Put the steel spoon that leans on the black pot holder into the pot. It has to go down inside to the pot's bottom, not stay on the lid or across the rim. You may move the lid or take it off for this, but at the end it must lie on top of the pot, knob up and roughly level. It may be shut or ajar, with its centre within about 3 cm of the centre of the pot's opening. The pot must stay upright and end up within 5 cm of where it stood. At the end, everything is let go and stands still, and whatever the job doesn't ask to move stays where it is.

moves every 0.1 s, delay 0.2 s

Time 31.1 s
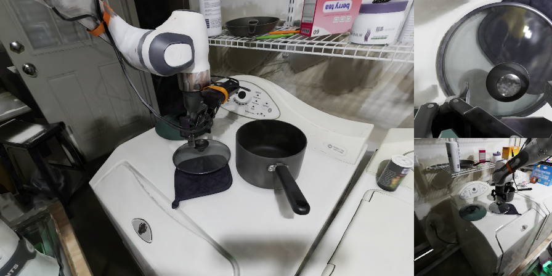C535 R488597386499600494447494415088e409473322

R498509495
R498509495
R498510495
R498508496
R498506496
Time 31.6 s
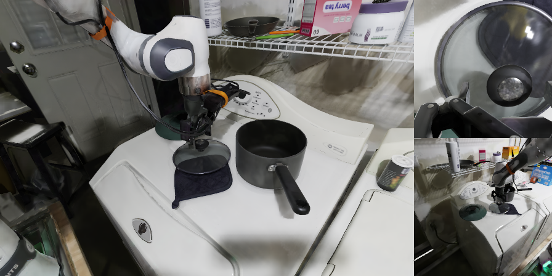C535 R488599385499600494447494415088e410473323

R498503496
R498501496
R498501496
R498501496499501499460
R498500496499501499460
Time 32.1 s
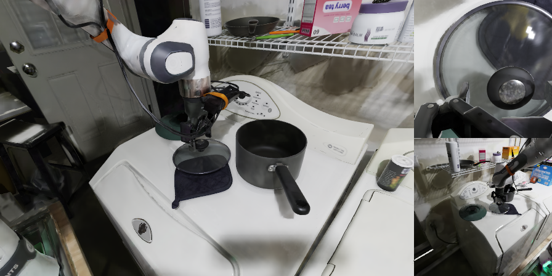C535 R488601385499600494447494415088e411473323

R499499497499501499460
R499498498500501499460
R499497500500500500460
R498497500500500500460
R498497500500500500460
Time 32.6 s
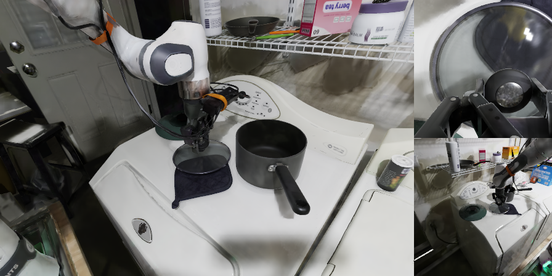C535 R488602384500600493446494416056e411473323

R498497500500500500460
R499497500500500500460
R499497500
R500498500
R500498500
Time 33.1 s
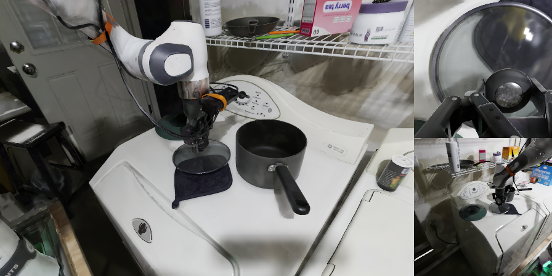C535 R488602384500600493446494416056e410473323

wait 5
R500491500
R500482500
R500462500
R500446499501500501490
R501426500
R500414500503500500490
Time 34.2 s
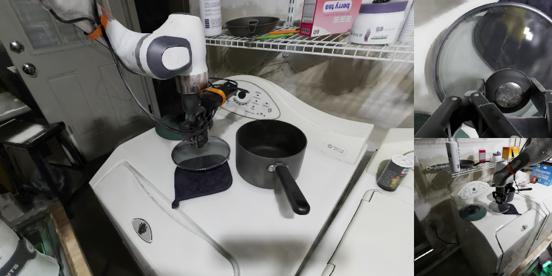C535 R487596384501600493446495416056e408472320

R503412500503499500490
R505416499503499501490
R519438495503499501490
R533457492502498502490
R556484486502498503490
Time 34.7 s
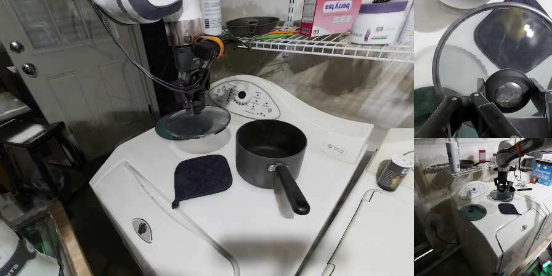C535 R488565383503600496445498417056e399468311

R573502483502498503490
R586515482503498504490
R592521483503497504490
R592522487503497503490
R590520490503497502490
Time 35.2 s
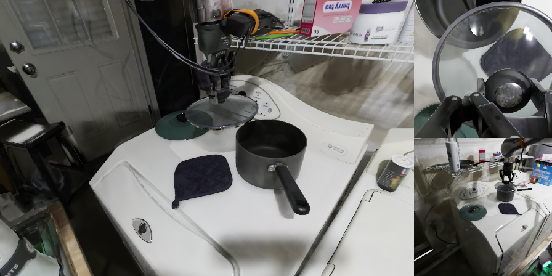C535 R508557374504600498444501417056e404469312

R574516497503497502490
R559513501502496502490
R537510506502496502490
R522507510501496502490
R512505511501497503490
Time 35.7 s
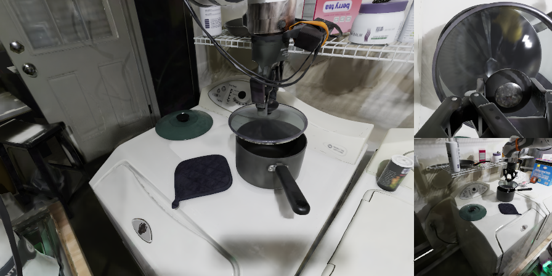C535 R534562366504600500444503417056e421476319

R507504510501497503490
R506504509502497503490
R505505509502497502490
R505506507501498502490
R504505504
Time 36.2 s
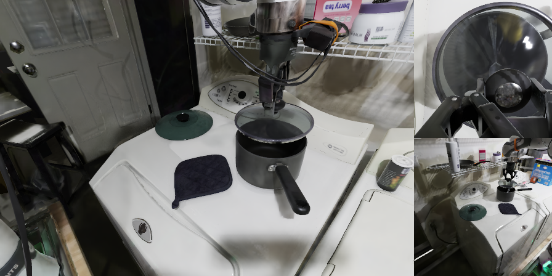C535 R537562367503600501445503417056e424479321

R503503502
hold
hold
R498498500
R498498499
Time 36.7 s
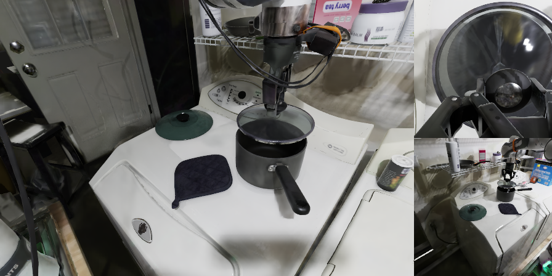C535 R539564369502600502446502416056e427481323

R498499499
R498500499
R498500499
R498500499
R498500499
R498500499
R496508499
R494515498
R495516499
R497518500499500499490
R500517501
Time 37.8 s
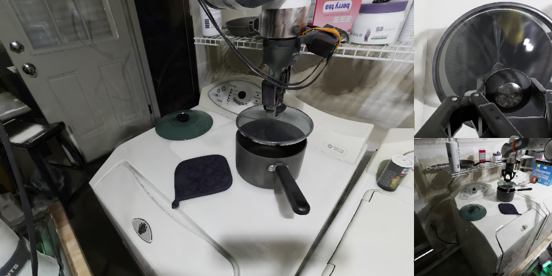C535 R538566368500600501446501416056e427481323

R501516502
R503512502
R504512501
R505511501
R506511501
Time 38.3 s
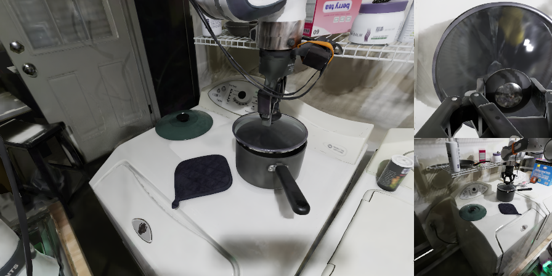C535 R536570368499600500446500416056e426481323

R506512501499500497490
R506513502
R506512502
R507510502
R507507502
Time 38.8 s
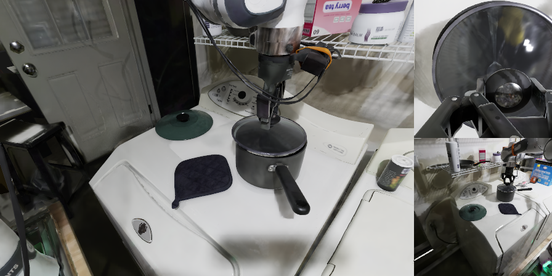C535 R535573368499600500446499416056e427481323

R508506502
R508505502
R508505502
R506505501
R504504500
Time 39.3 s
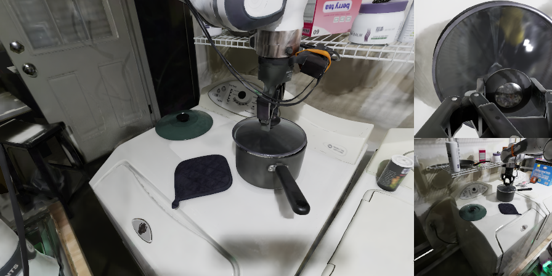C535 R536574368500600500446500416056e427481324

R501502500
hold
hold
hold
R499499500500500501533
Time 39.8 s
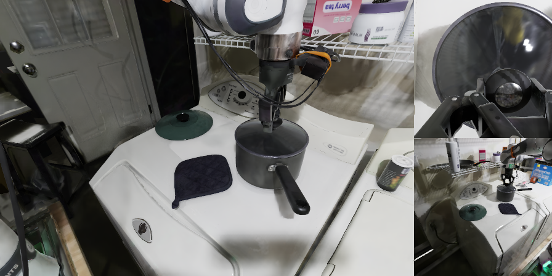C535 R537575368502600499447500415056e427482324

R499499499500500501533
R500499499500500501533
R499499499500500501525
R499500499500500501516
R498501498500500501508
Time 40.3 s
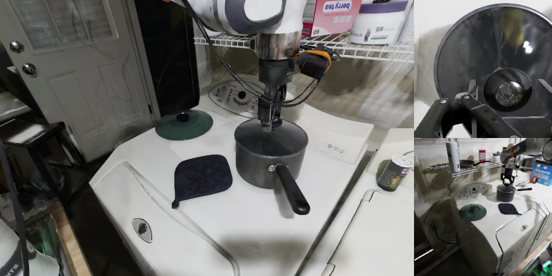C535 R537575369502600499446500416076e427482324

R498501498
R498501499
R498501499
R498501500
R498500500
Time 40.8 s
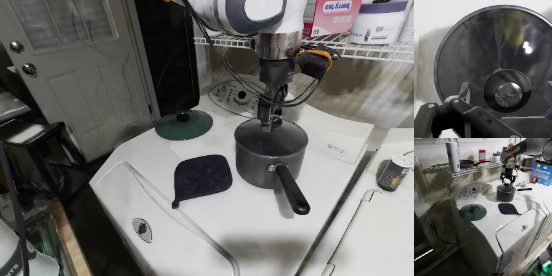C535 R537575368502600499446501416088e427482324

R498500500
hold
R499490500
R500480500
R500461500
R501447500
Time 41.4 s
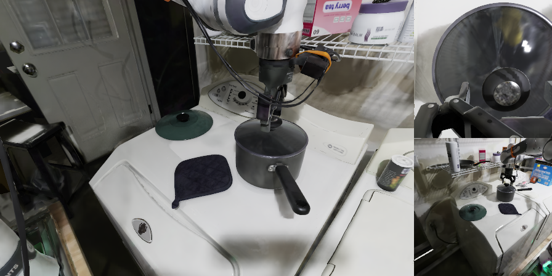C535 R537574368501600499446500416088e427481324

R501439500
R502437499
R502449499
R503462500
R504480501
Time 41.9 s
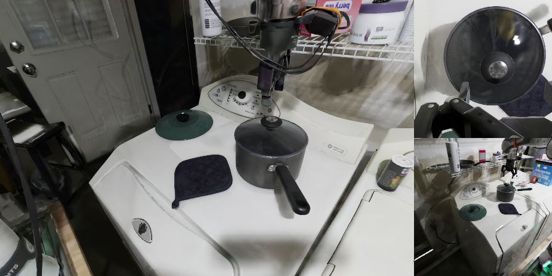C535 R536555368501600500447500415088e425479322

R504493501
R504500501
R504503501
R505503501
R505503501
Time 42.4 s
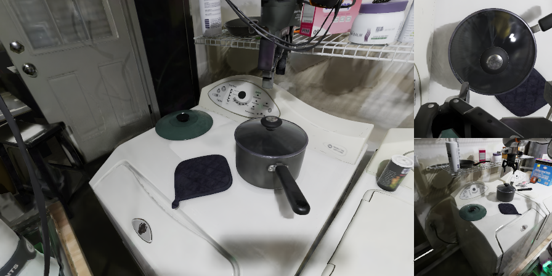C535 R536547368501600500447501415088e424479321

R505502501
R504502501
R503501501
R502500501
hold
hold
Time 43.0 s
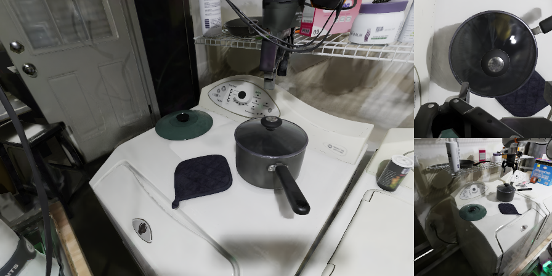C535 R537548368501600499447500415088e425479322

hold
hold
hold
hold
hold
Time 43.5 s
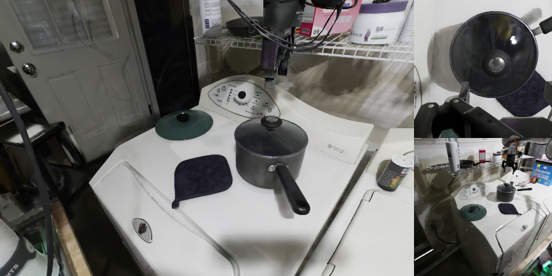C535 R537547368501600499446500416088e425480322

hold
hold
hold
hold
hold
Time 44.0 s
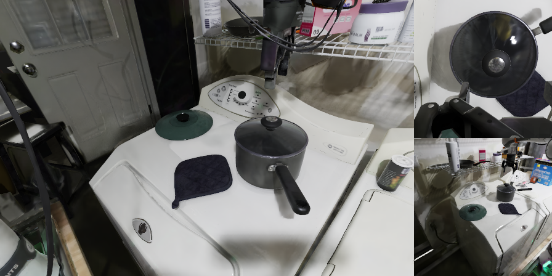C535 R537547368501600499446500416088e425480322

hold
hold
hold
hold
hold
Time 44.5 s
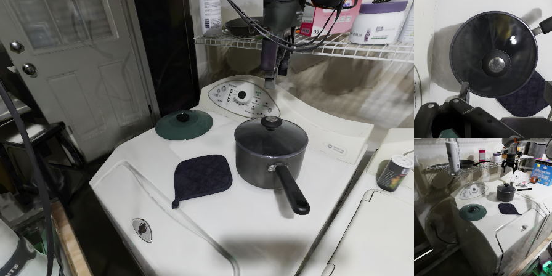C535 R537547368501600499446500416088e425480322

done
